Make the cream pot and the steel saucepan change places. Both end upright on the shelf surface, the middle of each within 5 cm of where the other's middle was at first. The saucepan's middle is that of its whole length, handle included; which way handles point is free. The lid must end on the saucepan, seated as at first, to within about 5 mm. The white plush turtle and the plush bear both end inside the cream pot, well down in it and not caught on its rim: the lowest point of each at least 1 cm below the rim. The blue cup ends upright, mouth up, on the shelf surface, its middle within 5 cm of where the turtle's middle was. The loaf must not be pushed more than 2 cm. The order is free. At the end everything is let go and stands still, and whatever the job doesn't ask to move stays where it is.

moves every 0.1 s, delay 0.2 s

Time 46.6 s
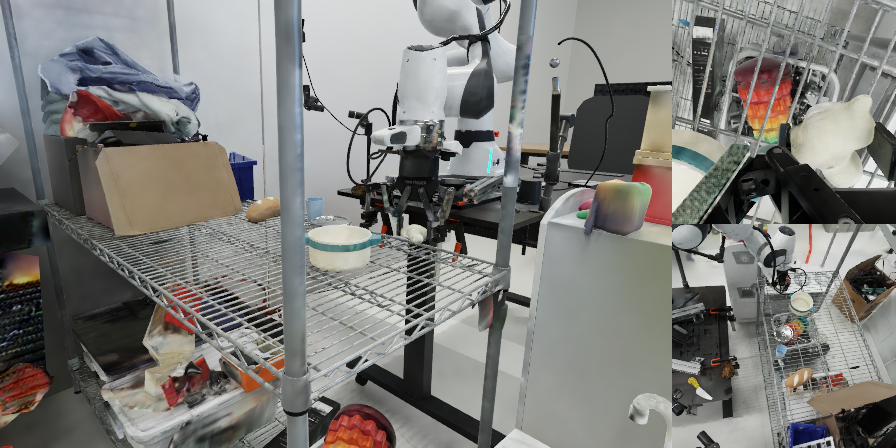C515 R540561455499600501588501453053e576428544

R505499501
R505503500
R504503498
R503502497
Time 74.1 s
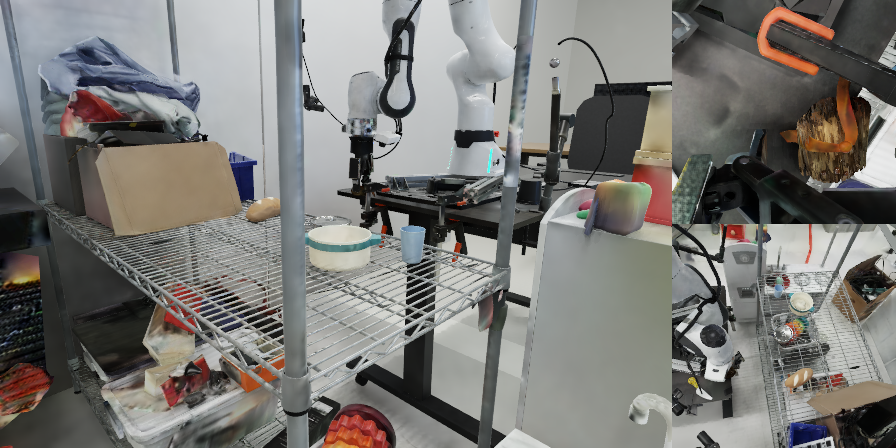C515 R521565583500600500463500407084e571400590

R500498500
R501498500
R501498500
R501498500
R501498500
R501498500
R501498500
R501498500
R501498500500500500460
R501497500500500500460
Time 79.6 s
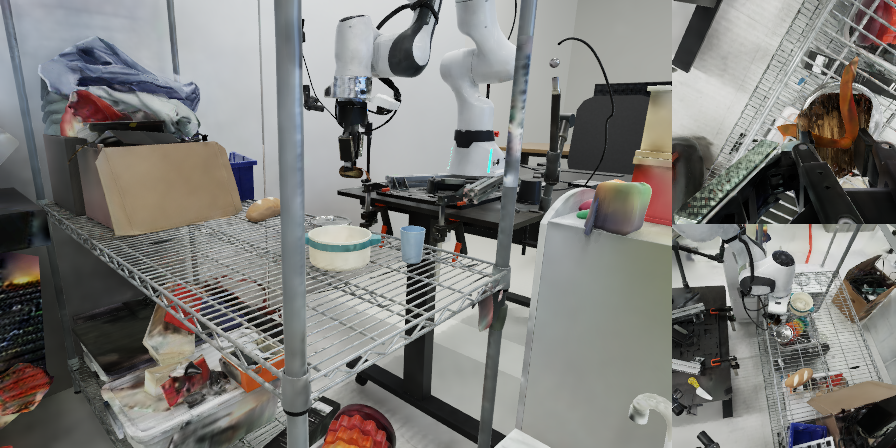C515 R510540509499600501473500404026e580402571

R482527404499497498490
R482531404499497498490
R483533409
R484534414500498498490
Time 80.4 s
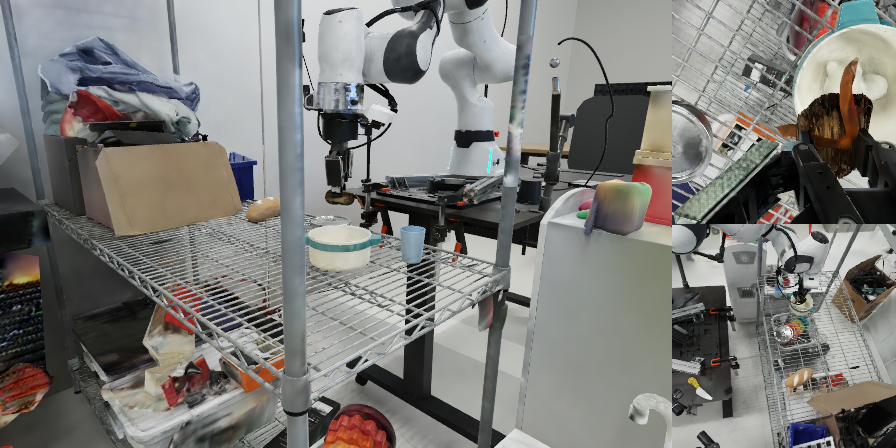C515 R502547463499600502479501402026e571429547

R497512487
R500510491
R501509493
R502509494
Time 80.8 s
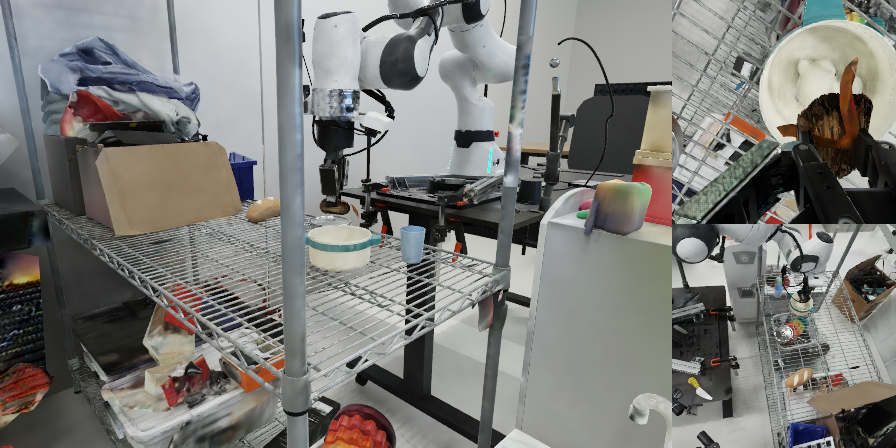C515 R500550457499600502479501402026e569437543

R502509495
R502507496
R502504498
hold
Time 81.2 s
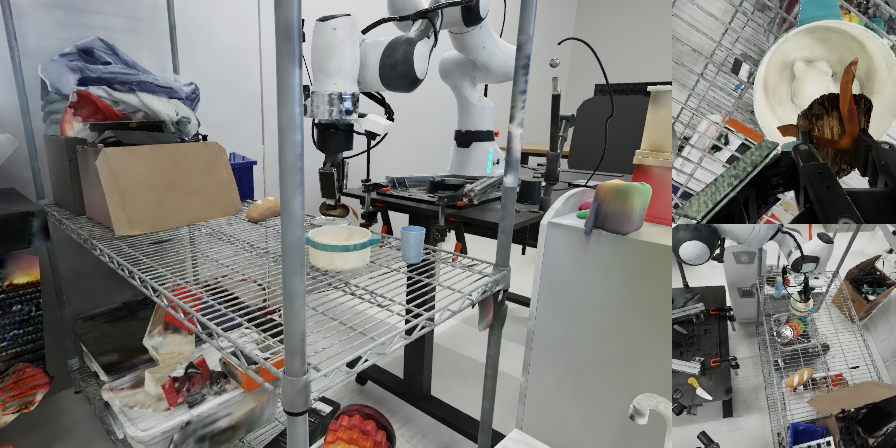C515 R500552456499600502479501402026e569439543

R501498499
R501498499
R501498500
R502499501
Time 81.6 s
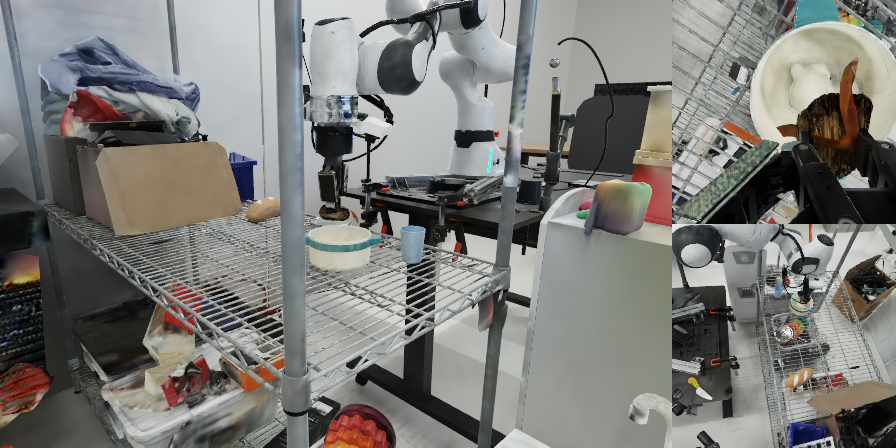C515 R500552455500600501479501402026e568440543

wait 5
R501508502
R501517502
R501529501
R500539500
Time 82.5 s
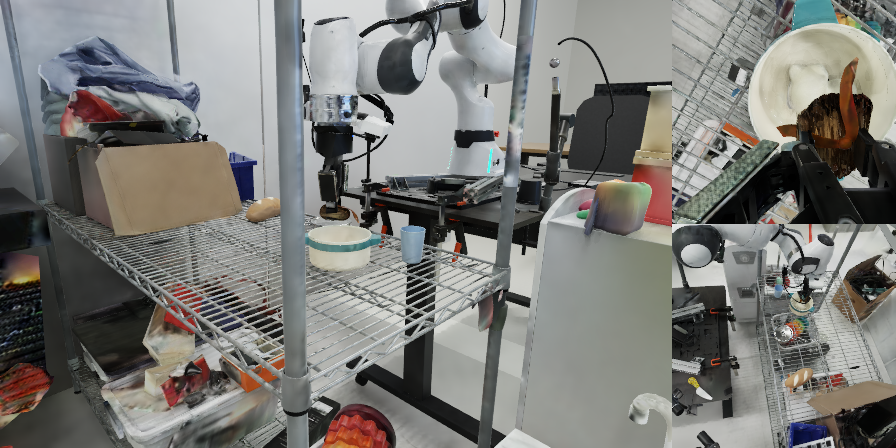C515 R501553455501600501478501402026e568441543

R498539498
R496535495498499502490
R495523493497499502490
R494512491497499502490
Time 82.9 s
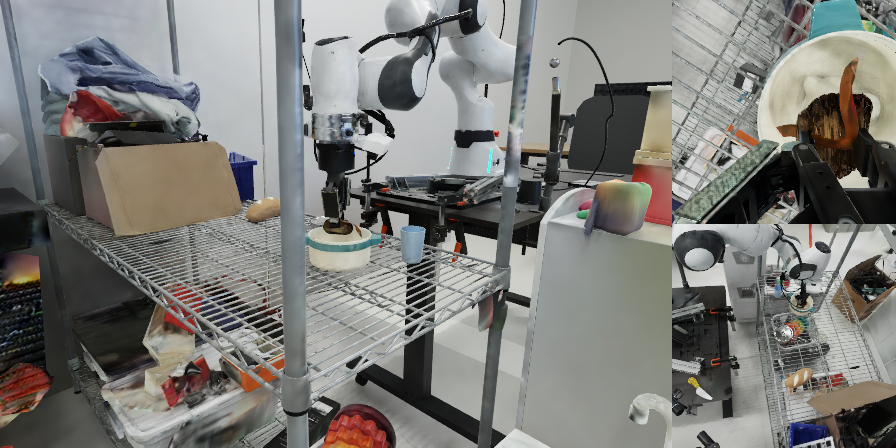C515 R502561457502600503478503402026e567444542

R493505490497499502490
R493502490497499502490
R493502491497499502490
R494504492498499502490
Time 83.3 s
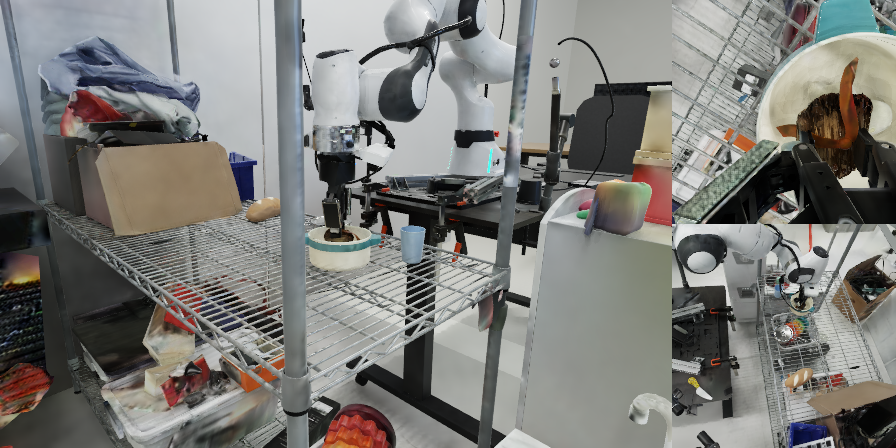C515 R502565458502600502478503402026e567446541

R495504494
R496504495
R498503497
R499501498
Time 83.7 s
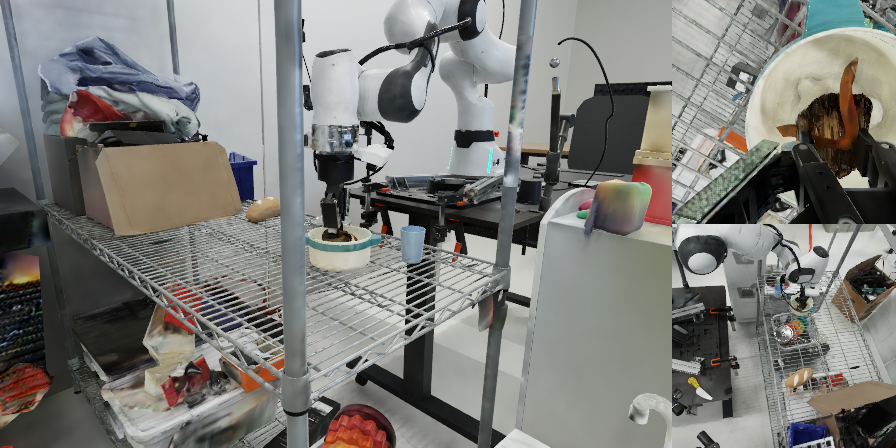C515 R501565456501600501478501402026e567447541

hold
hold
hold
hold
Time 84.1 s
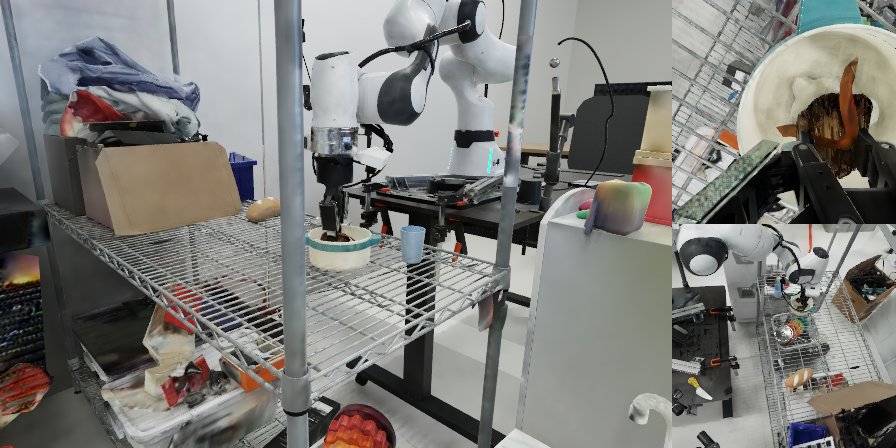C515 R501566455500600500479500402026e567449541

R501499502
R501499502
R501499502
R500499502
R500499502
R500499502500500500540
R500499502500500500540
R500499502500500500540
R500500502500500500534
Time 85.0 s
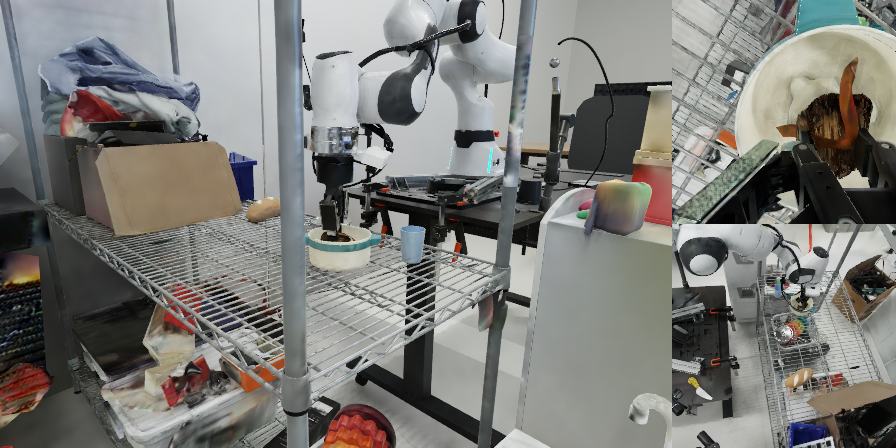C515 R501566455500600500479500402030e567449541

R501493502500500500526
R501486502500500500518
R502467502500500500510
R503450502
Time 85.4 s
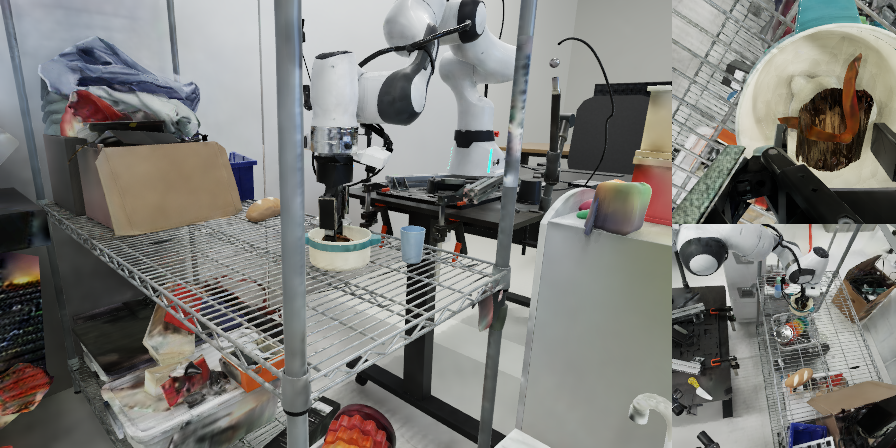C515 R500566455500600500479500402062e567448541

R511432503
R520421504
R530423505
R536430505503500498500
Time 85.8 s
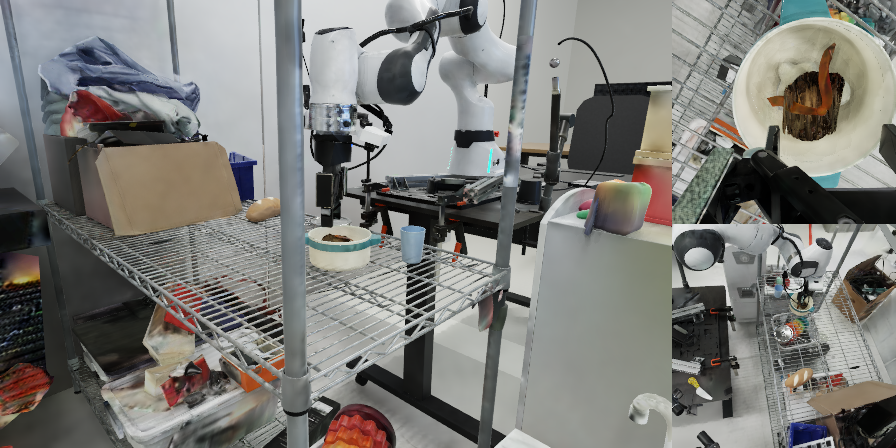C515 R499556453499600498479498402068e568443542

R534448507503501498500
R528465509503502499500
R518482510503503499500
R511493511503503499500
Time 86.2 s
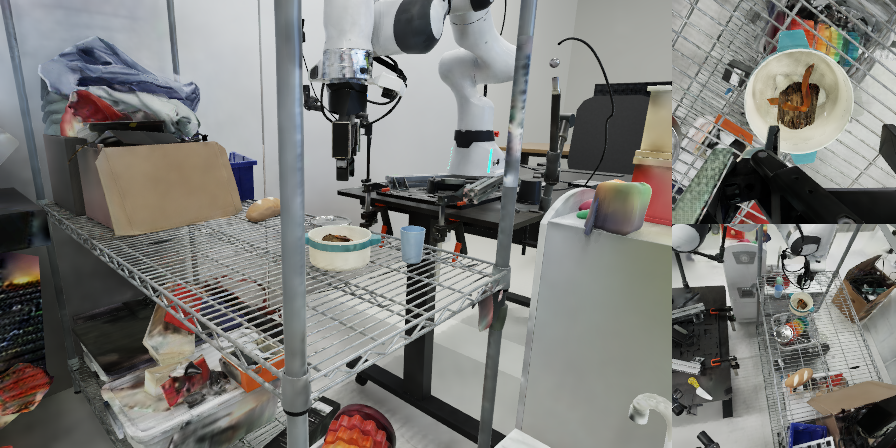C515 R507533451499600498482498402068e573429545

R506499511503503499500
R504500509502503499500
R504498507502503499500
R504497506502503499500
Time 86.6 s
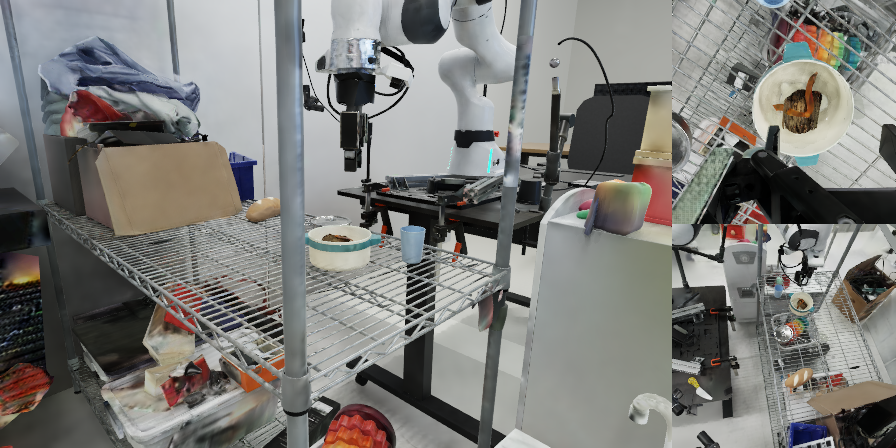C515 R509530452500600499482499402068e575426546

R504496505501503499500
R503497504
R502498502
R502500501
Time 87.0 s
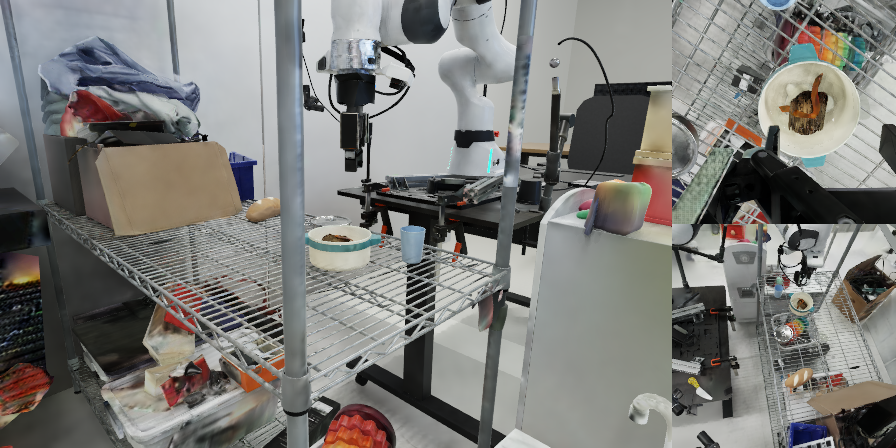C515 R510530453500600500480500402068e575425547

hold
hold
hold
hold
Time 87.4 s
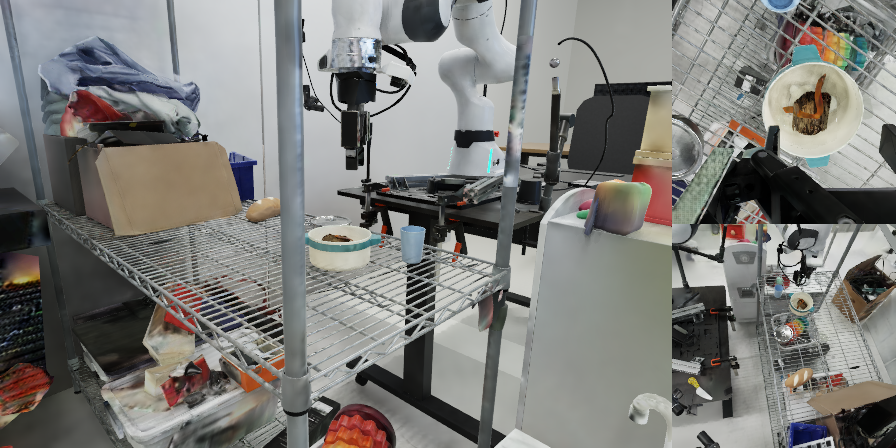C515 R510530454501600500479500402068e576425547

hold
hold
hold
hold
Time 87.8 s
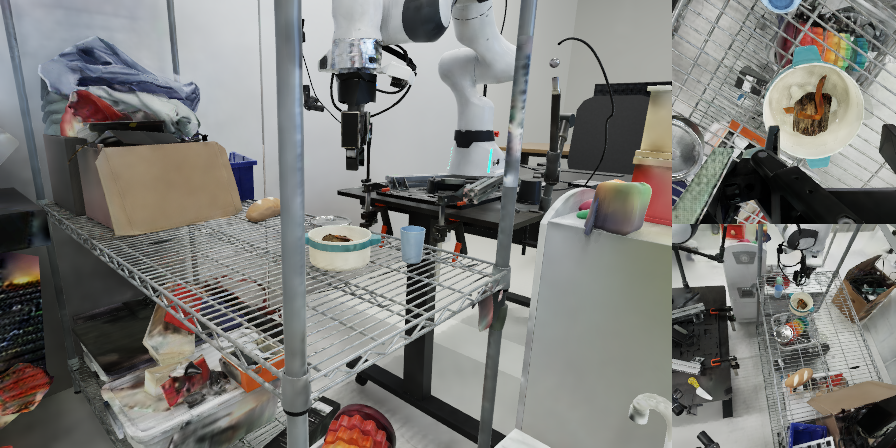C515 R511530454501600500479500402068e576425547

hold
hold
hold
hold
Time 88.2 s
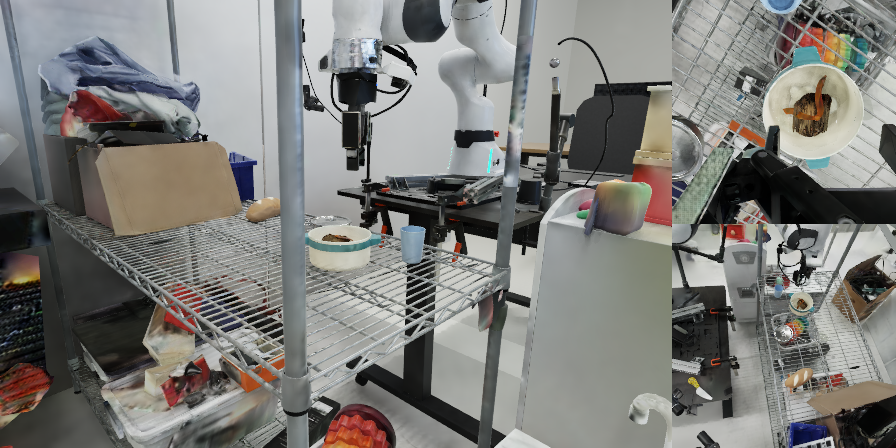C515 R511530454501600500479500402068e576425547

hold
hold
hold
hold
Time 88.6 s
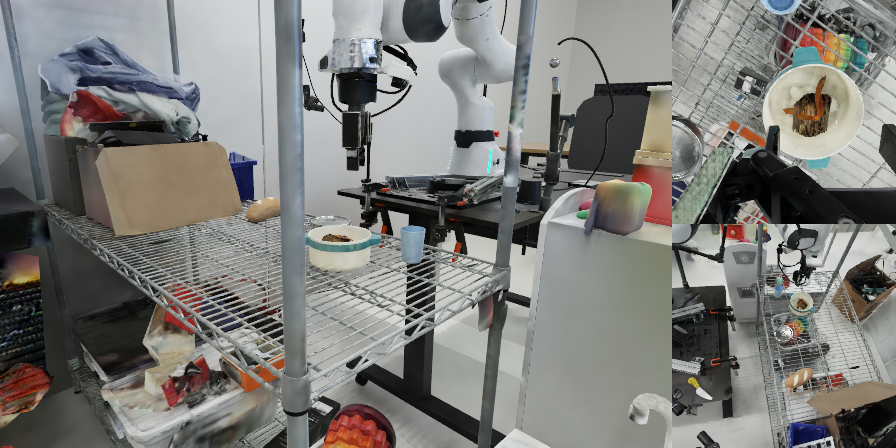C515 R511530454501600500479500402068e576425547

done
